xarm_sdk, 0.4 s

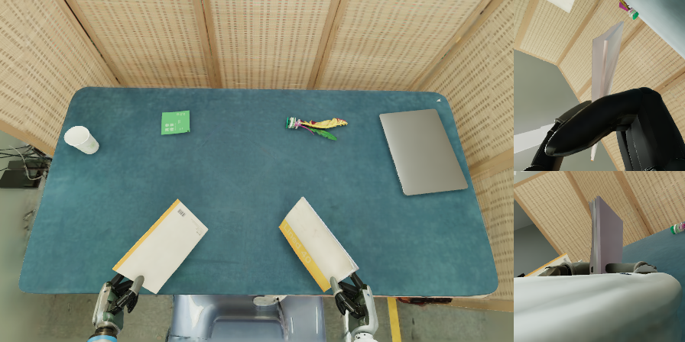R 235 -204 134, 76 61 23, 63 -57 -53, 14, tips -8 98 108, -29 116 142, -33 74 91, -46 79 77, -59 77 63. L 223 267 130, 77 -60 23, 59 51 -62, 10, tips 3 109 97, 25 120 128, 34 86 85, 42 90 61, 55 91 48. Camera 222 -6 854, 36 0 -93, 3 -100 1
right.set_servo_cartesian([234.6, -203.5, 134.4, -66.6, -54.6, -70.4])
right.set_gripper_position(121)
right.move_thumb(-8.0, 98.2, 108.0)
right.move_index(-29.3, 115.8, 142.5)
right.move_middle(-33.2, 73.6, 90.9)
right.move_ring(-46.0, 78.6, 77.1)
right.move_little(-58.6, 77.4, 63.0)
left.set_servo_cartesian([223.2, 267.2, 130.0, -69.5, 48.2, -112.4])
left.set_gripper_position(85)
left.move_thumb(3.0, 108.7, 97.4)
left.move_index(25.0, 120.0, 128.2)
left.move_middle(33.6, 86.0, 85.2)
left.move_ring(41.6, 90.4, 61.5)
left.move_little(54.5, 90.9, 47.5)

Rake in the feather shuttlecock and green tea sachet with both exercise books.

right.set_servo_cartesian([313.3, -195.1, 174.1, -129.8, -81.8, 2.5])
right.set_gripper_position(0)
right.move_thumb(-8.0, 98.2, 108.1)
left.set_servo_cartesian([304.5, 268.2, 169.9, -101.9, 73.3, -149.9])
left.set_gripper_position(0)
left.move_thumb(3.1, 108.6, 97.6)
left.move_index(25.1, 119.8, 128.2)
